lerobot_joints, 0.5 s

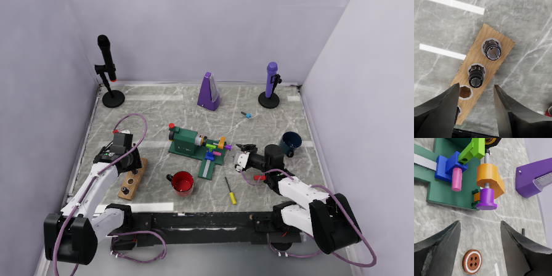R joints 17 65 14 26 -37 -61, 274 -145 114, 53 79 -32, 70 -19 68, 54. L joints -8 60 38 -42 -11 -20, 220 298 97, 46 13 -88, 26 -96 0, 47. Camera -165 17 978, 51 -4 -86, -2 -100 3
{"right_j1.pos": 16.6, "right_j2.pos": 64.8, "right_j3.pos": 14.3, "right_j4.pos": 25.8, "right_j5.pos": -37.4, "right_j6.pos": -60.6, "right_grip.pos": 61, "left_j1.pos": -8.1, "left_j2.pos": 60.3, "left_j3.pos": 38.4, "left_j4.pos": -42.1, "left_j5.pos": -11.0, "left_j6.pos": -19.9, "left_grip.pos": 52}

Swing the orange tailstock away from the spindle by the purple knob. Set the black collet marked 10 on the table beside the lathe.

{"right_j1.pos": 16.9, "right_j2.pos": 64.2, "right_j3.pos": 14.3, "right_j4.pos": 26.1, "right_j5.pos": -37.1, "right_j6.pos": -60.5, "right_grip.pos": 59, "left_j1.pos": -8.1, "left_j2.pos": 60.3, "left_j3.pos": 38.4, "left_j4.pos": -42.1, "left_j5.pos": -11.0, "left_j6.pos": -19.9, "left_grip.pos": 52}
